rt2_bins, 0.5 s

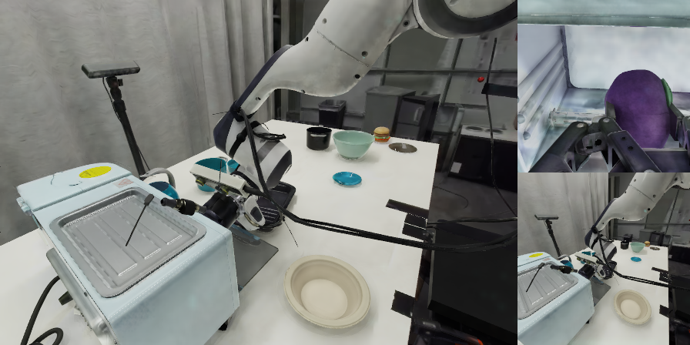R 620 314 94, 3 97 -23, 100 -2 3, 49. Camera 291 499 452, 50 -73 -46, -83 -55 -3

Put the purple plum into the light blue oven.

0 128 127 128 128 128 128 27
